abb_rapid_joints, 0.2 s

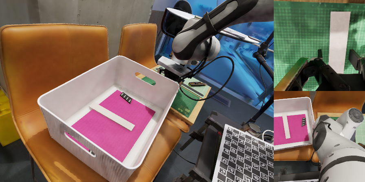R joints -3 48 -15 -103 22 149 54, 602 -197 36, 0 2 -100, 100 5 0, 54. Camera 455 442 440, 33 -73 -60, -77 -57 27
MoveAbsJ [-3.4,48.2,-15.4,-102.9,21.8,148.6,54.5], vmax, fine, tool0;
g_MoveTo 53.9;

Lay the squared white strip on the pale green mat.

MoveAbsJ [-3.8,48.5,-15.1,-102.5,21.8,148.5,54.4], vmax, fine, tool0;
g_MoveTo 53.7;
